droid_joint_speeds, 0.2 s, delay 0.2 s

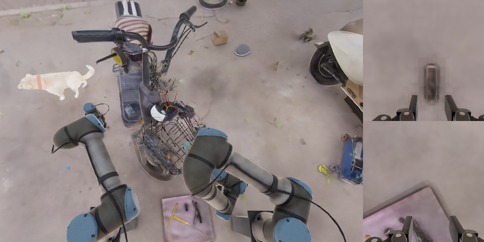R joints -26 -162 -139 30 100 83, 206 -156 180, -15 3 -99, -32 -95 2, 48. L joints -57 -182 -52 -37 89 -84, 704 676 46, -1 0 -100, 89 45 0, 37. Camera 77 21 1467, 43 1 -90, 2 -100 0

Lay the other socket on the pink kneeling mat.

[-0.59, 0.23, -0.09, -0.17, 0.16, -0.14, 0.45, 0.00, 0.00, 0.00, 0.00, 0.00, 0.00, 0.58]
